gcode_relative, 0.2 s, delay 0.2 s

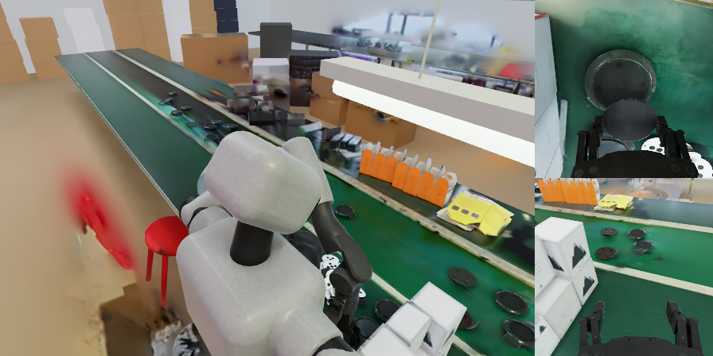R 259 -443 225, 90 34 -28, 35 -94 -1, 72. L 245 -61 53, 8 -1 -100, -18 98 -2, 61. Camera -211 -349 868, 50 70 -52, 81 -58 0

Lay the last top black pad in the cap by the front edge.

T2 G91 G1 X-6.5 Y-2.9 Z-4.4 A0.1 B-0.3 C0.2 S55.5
